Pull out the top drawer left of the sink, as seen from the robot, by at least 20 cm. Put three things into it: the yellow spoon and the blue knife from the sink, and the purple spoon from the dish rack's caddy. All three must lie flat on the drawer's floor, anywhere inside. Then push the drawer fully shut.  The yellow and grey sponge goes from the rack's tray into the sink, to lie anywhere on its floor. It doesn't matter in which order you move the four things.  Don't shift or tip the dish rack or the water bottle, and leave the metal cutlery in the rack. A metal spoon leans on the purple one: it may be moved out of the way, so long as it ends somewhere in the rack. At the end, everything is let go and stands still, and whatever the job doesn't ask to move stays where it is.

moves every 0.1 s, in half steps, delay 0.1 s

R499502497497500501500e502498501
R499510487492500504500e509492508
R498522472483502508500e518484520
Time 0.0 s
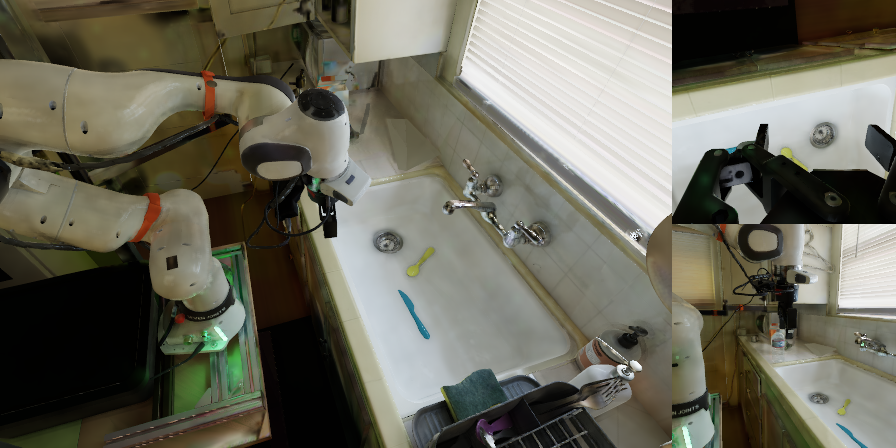C547 R498651390499597523483477596084e383570346

R498536450469502513500e531474533
R496546427456504518500e547464549
R494552406444504525500e562456562
R494552392435504528500e581450570
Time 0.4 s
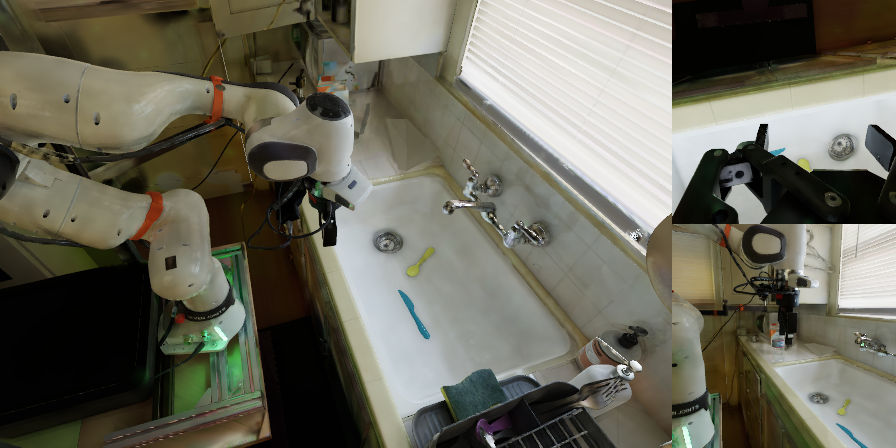C547 R497657384494599510484489598084e386567349

R496546378427504532500e602446574
R500536369420502535500e622446576
R506528364416500537500e642450575
R514518362415498539500e660456571
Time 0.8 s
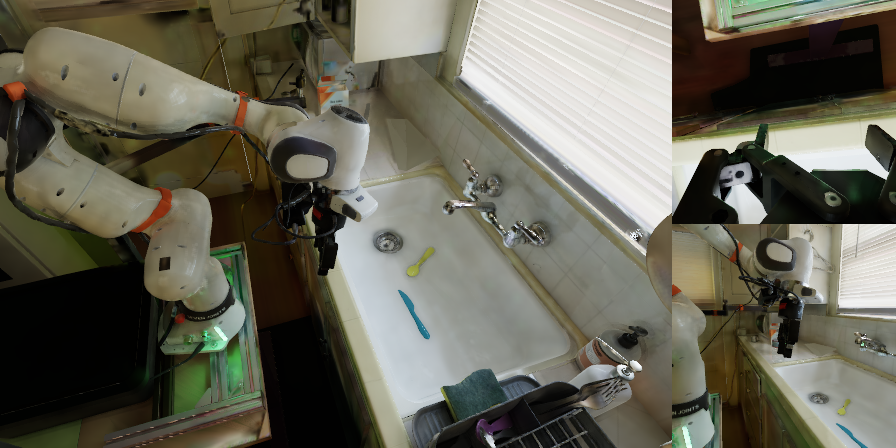C547 R494666366481595475484522596084e397561358

R525508364412494540500e677464560
R539502372414490538500e690476548
R555500385416484535500e699488534
R573500400421478531500e705502516
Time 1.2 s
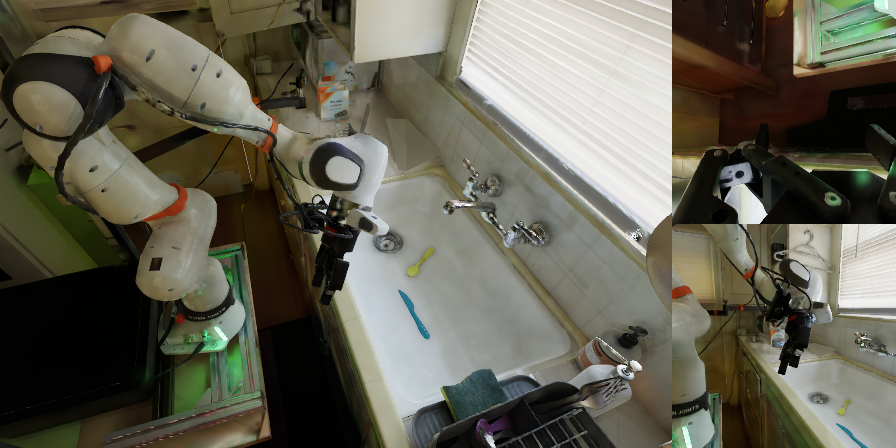C547 R495668345469570436472558577084e417557367

R592506418427474525500e706518500
R611516437437468518500e704532482
R627528456444464510500e698548468
R638540475454462503500e689560454
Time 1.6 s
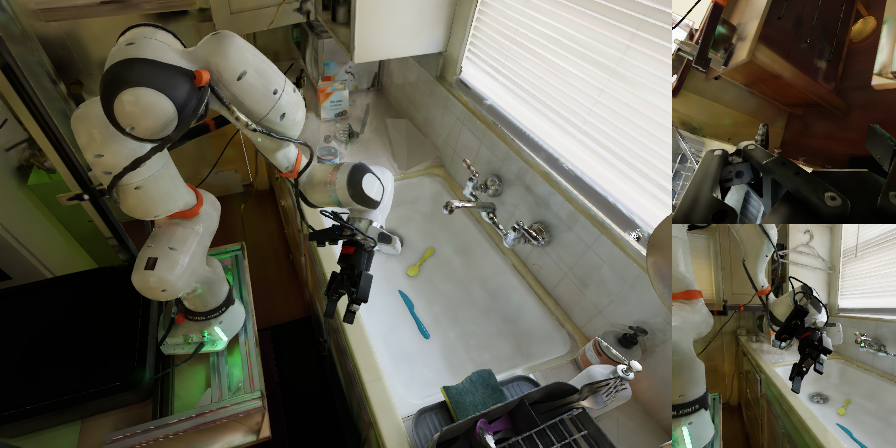C547 R507669331475538411453576545084e443558367

R644552494465460495500e677572432
R649562509476462486500e663582417
R648568524486464478500e648590407
R643568535496468471500e631596400
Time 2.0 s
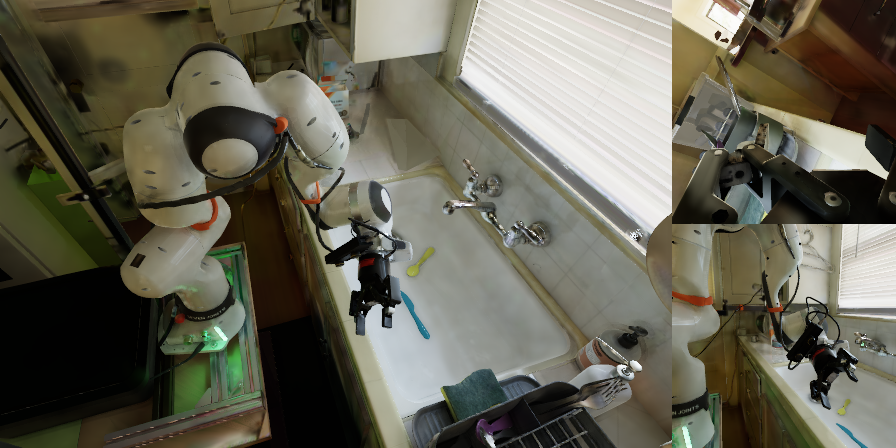C547 R527675329498520402447583518084e465566361

R637564540505472465500e612600397
R629554542510478461500e594600395
R619542538515484457500e577600398
R608532533518490456500e563598400
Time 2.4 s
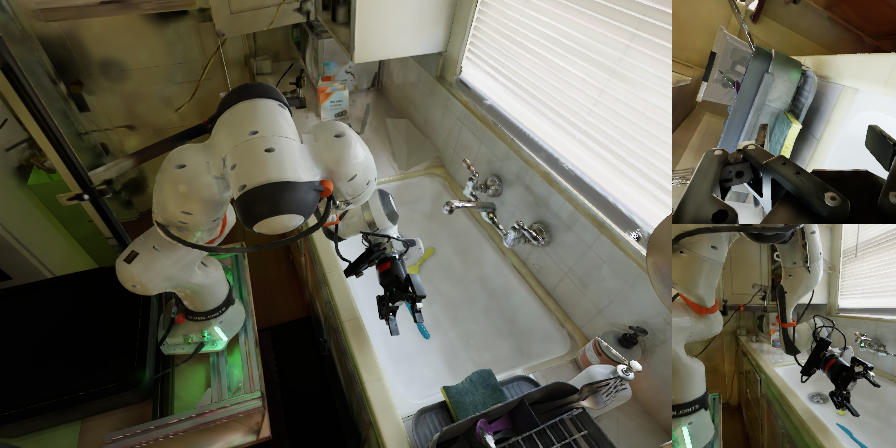C547 R546683336520519404459591509084e480578348

R596522527519494457500e550594408
R584512519518498459500e539586415
R571504512519502462500e529578425
R558500508515504467500e523568438
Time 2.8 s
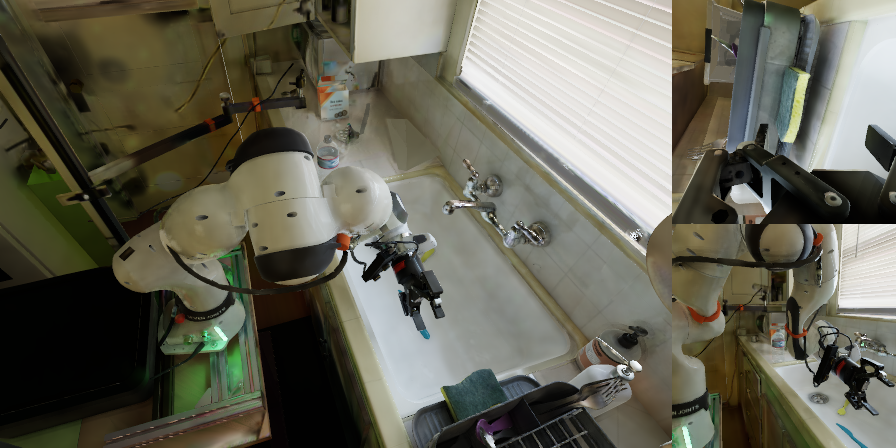C547 R561686340530522407477596515084e487588337

R544496503514506473500e517556451
R529496500509506480500e512542465
R518496498506504487500e509528477
R511496498503504492500
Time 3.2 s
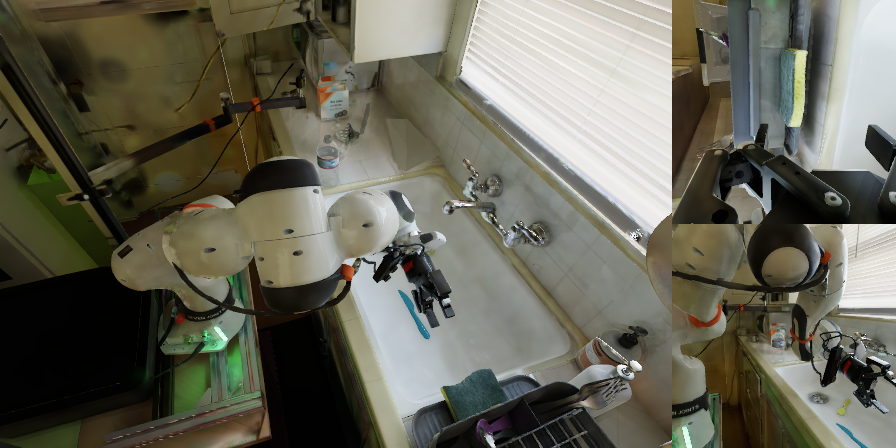C547 R567686341532524408489597522084e489595330

R507494497
R505492496
R505492496
R505494496
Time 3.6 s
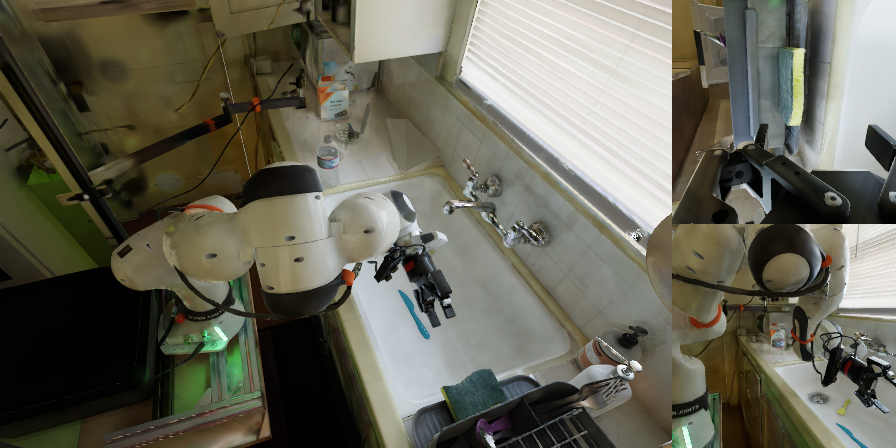C547 R567686341532525408491597523084e489596329

R503498495
hold
hold
hold
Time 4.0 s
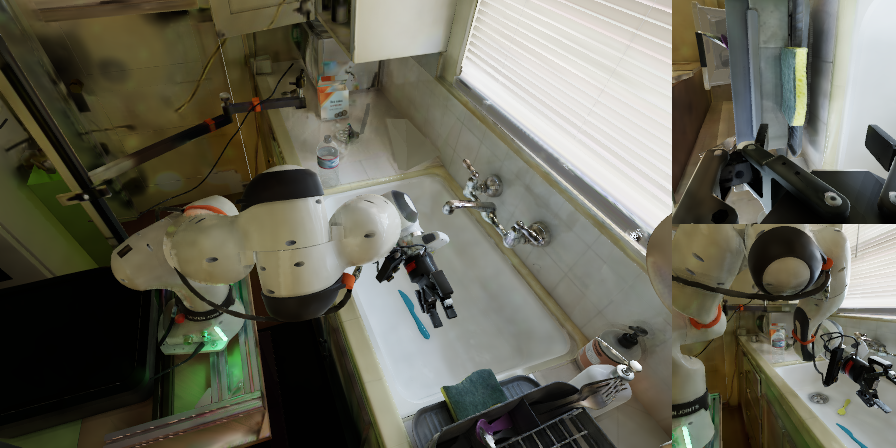C547 R568686341531524408492597523084e489597328

hold
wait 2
R506504480497498501493
R511508459496498499493
R520518429493496500482
